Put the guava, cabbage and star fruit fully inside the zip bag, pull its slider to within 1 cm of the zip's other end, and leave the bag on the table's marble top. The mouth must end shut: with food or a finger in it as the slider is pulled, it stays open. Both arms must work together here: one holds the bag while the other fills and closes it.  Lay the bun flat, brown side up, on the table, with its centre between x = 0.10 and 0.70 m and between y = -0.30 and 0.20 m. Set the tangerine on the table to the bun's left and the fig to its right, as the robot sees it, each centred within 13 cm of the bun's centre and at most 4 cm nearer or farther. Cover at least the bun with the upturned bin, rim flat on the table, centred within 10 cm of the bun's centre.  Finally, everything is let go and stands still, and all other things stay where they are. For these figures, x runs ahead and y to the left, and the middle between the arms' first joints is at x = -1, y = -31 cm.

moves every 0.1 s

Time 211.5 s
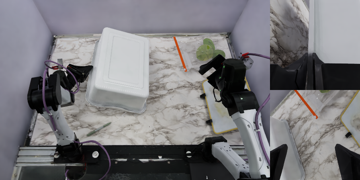C560 R576672366514547587576551460091 L435713405537511592531405499010

L514545480491520492491
L516544482487520496491
L518544482483520500514
L519549481478520502507
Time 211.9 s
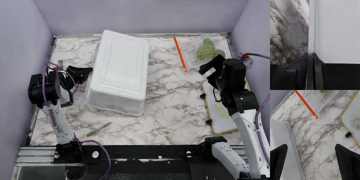C560 R576672366514547587576551460091 L434716405543510590527404498010

L519556479473520504510
L518557478471519507500
L517551477473518507506
L518544475475517507500
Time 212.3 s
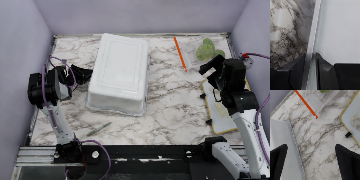C560 R576672366514547587576551460091 L435725406549530582534407513023

L514538472479515505500
L511533470482514502500
L506528468486513500500
L501522469489512498500
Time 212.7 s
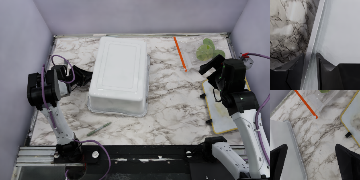C560 R576672366514547587576551460091 L435730404550540577540411521024

L498517470492511497500
L496512471493511496500
L500515471493511496500
L505520470491511496500
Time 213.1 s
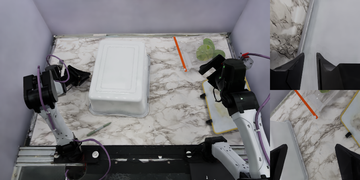C560 R576672366514547587576551460091 L429728403550539577541411519025

L510524471489511495500
L514524473489511495500
L515523474490510495500
L514522475490510495500
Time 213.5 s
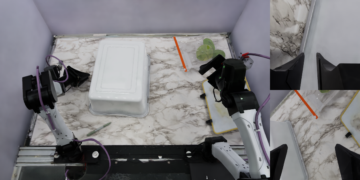C560 R576672366514547587576551460091 L428728402550540577542411519025

L514522476490510495500
L514522476490510495500
L513521477491508495500
L511519481491507495500
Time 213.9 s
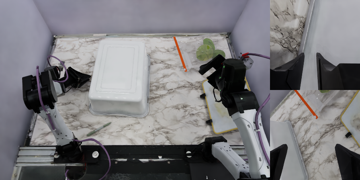C560 R576672366514547587576551460091 L430729400554541574542411518025

L508517484492504495500
L506516487492502496500
L504511491494501497500
L502506495497500499500
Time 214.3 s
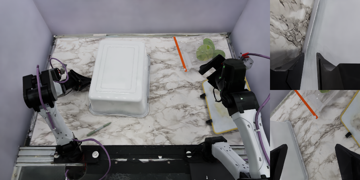C560 R576672366514547587576551460091 L432733396558543569540411522025

L501503497
L500502498
L500502499
hold
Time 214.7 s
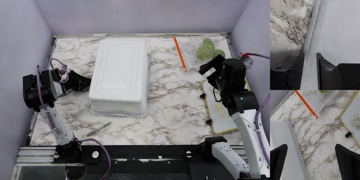C560 R576672366514547587576551460091 L432733396559544568540411523025

hold
L497496499
L495492498
L489482494500499500508
L485472490501499501508
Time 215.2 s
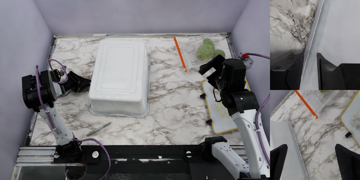C560 R576672366514547587576551460091 L430733394558545568539411526029

L479455484502498503517
L475443481504496506511
L473438475505493511520
L472439471504489514513
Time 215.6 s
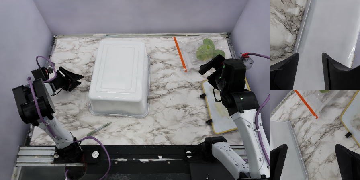C560 R576672366514547587576551460091 L421717390550544574543413523050

L471443467502485517522
L468448465501481520514
L465451465500479521522
L464454464499477521514
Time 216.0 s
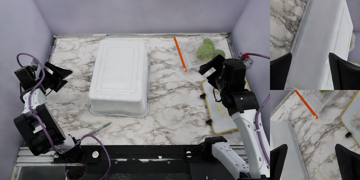C560 R576672366514547587576551460091 L412697381528545585555420524075

L466461468498478519521
L468463473498480518512
L473468482499484515508
L478472487499488513500
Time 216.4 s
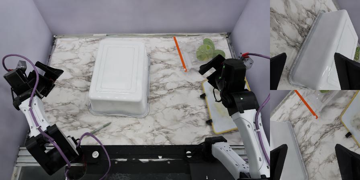C560 R576672366514547587576551460091 L405688373508548587560428534091

L485481493499492509500
L489486496500495506500
L492488499501496505500
L492487500502497505500
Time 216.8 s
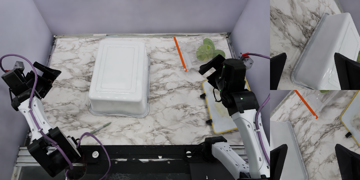C560 R576672366514547587576551460091 L402687371503550587561431538091

L494486501502497505500
L494486501502497505500
L495486501502498505500
L496488501502499504500
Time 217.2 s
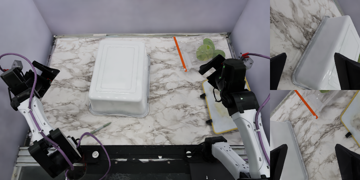C560 R576672366514547587576551460091 L401685371500549587562432539091

L498494501
hold
L501503500
L501502500
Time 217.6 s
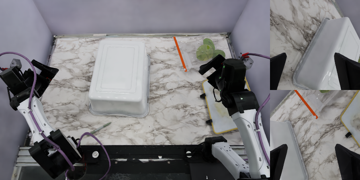C560 R576672366514547587576551460091 L400683371498548588564433538091

L501502500
L501502500
hold
hold
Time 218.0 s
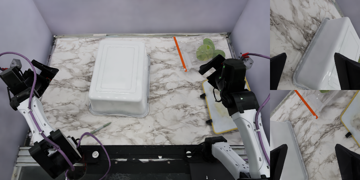C560 R576672366514547587576551460091 L400683371498548587564433539091

hold
hold
hold
hold
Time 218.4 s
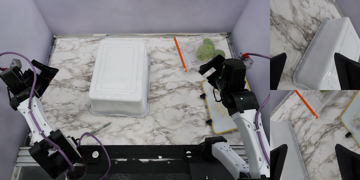C560 R576672366514547587576551460091 L400683371498548587564433539091

hold
hold
hold
hold
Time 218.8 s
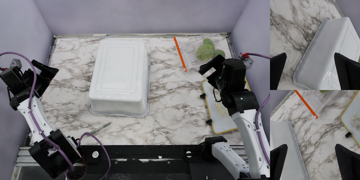C560 R576672366514547587576551460091 L400683371498549587564433539091

done
